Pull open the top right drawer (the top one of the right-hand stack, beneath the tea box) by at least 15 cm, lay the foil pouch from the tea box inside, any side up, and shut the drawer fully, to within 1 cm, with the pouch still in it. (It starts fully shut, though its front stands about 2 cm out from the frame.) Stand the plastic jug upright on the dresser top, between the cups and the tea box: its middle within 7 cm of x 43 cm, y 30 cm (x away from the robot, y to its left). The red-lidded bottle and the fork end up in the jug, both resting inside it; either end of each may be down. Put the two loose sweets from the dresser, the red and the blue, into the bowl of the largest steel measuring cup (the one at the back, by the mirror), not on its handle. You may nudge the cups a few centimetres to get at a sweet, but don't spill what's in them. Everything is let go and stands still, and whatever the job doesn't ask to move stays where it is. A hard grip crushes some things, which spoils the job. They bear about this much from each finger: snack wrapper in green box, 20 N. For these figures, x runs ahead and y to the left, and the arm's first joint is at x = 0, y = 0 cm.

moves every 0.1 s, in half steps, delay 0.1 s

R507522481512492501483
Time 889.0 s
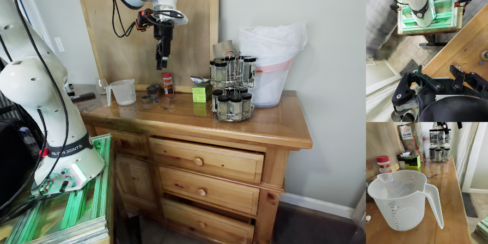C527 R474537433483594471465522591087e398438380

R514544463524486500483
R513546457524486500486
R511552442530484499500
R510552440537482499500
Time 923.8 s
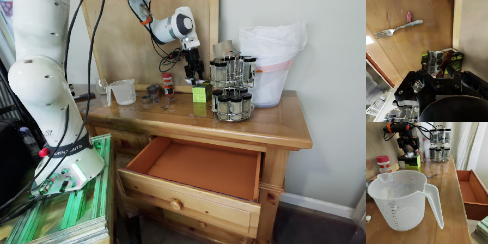C527 R513568488516598488558500582071e438455407

R507500506
R505500506
R503500507
R503500507
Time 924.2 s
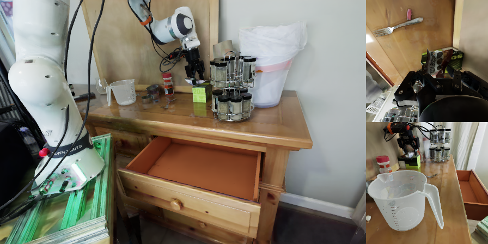C527 R514567487518598488557500582071e438455407

R504502505
R504502505
R503504503
R502504504
R502504504
R501504502
R501504502
R501504502
hold
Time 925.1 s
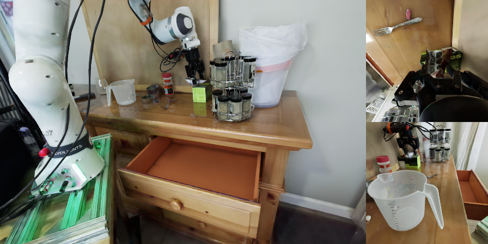C527 R514567488518598488557500582071e438455407

hold
hold
hold
hold
R498500501500500500513
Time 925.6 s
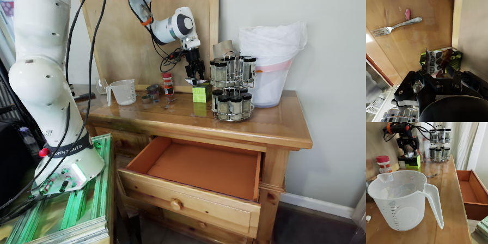C527 R515568488518598488557500582071e439455408

R498500501498500501513
R498500501498500501510
hold
hold
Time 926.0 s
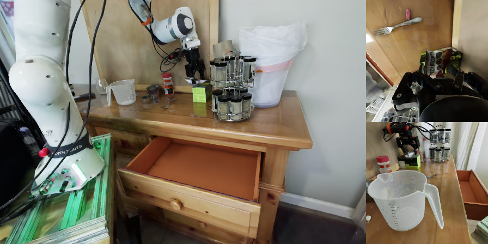C527 R514567488518598488557500582084e439455408

hold
hold
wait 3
R493500503503504503500
R488500508504504505500
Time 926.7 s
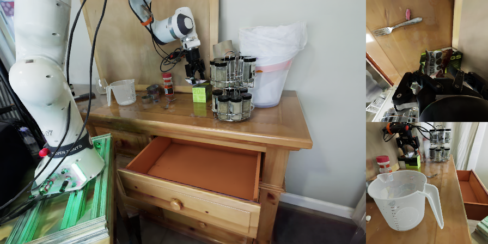C527 R514568488518598487557501582084e439456408

R483500512505506506500
R478500514507506510500
R476500515509508511500
R477500517509508511500
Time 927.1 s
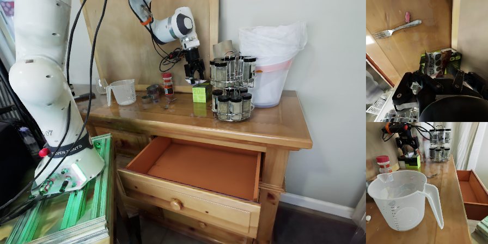C527 R513568489517598488558500581084e439456408

R480500514507506510500
R484500509506504508500
R490500507505504506500
R491502504505504506500
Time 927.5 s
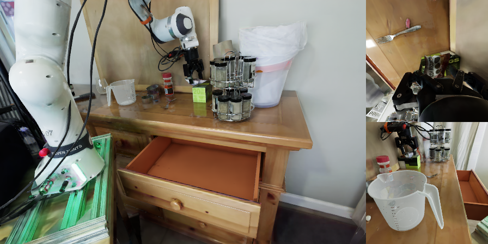C527 R511567491514598489560500580084e439456408

R493502503504504505500
R493502503504502505500
R495500502
hold
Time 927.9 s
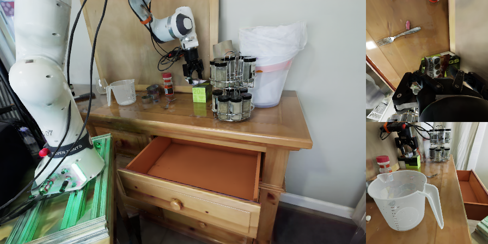C527 R511568491512599490561500579084e439456408

hold
hold
hold
hold
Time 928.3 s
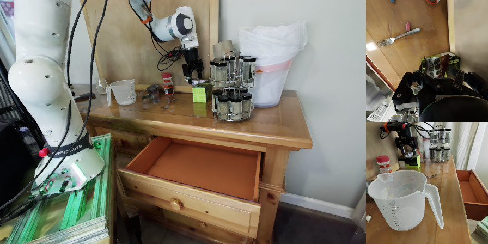C527 R510568491511599491562500578084e439456408

hold
R500500500500498500478
R500500500500498500478
R500500500500498500481
R500500500500500500491
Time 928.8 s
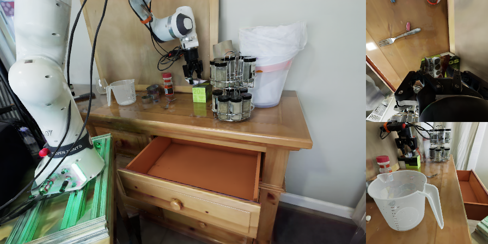C527 R510568491511599491561500579067e439456408

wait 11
R497488493
R492474488
R487470482
R483468477
